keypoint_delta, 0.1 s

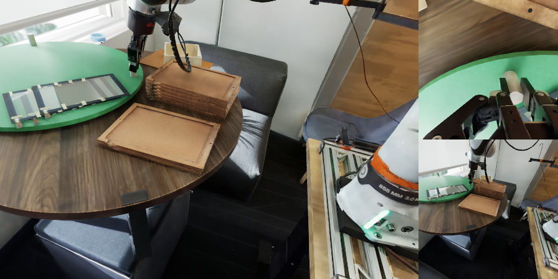R -197 330 710, -22 97 0, -2 0 -100, 21. Camera 391, 8 65 76, 99 -12 0

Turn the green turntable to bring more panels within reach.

R487501556486496477488496519
